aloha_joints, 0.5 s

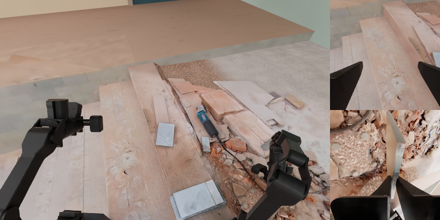R joints -34 109 76 -88 23 31, 151 -489 90, -60 -5 -80, -67 -50 54, 5. L joints 0 69 74 -43 -1 -1, 353 303 293, 79 1 -62, 1 -100 0, 86. Camera -84 -51 828, 69 3 -73, 4 -100 -1
[-0.007, 1.205, 1.299, -0.758, -0.014, -0.019, 1.00, -0.597, 1.897, 1.333, -1.538, 0.398, 0.534, 0.06]

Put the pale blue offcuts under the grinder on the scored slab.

[-0.007, 1.205, 1.299, -0.758, -0.014, -0.019, 1.00, -0.528, 1.664, 1.389, -1.543, 0.358, 0.596, 0.00]
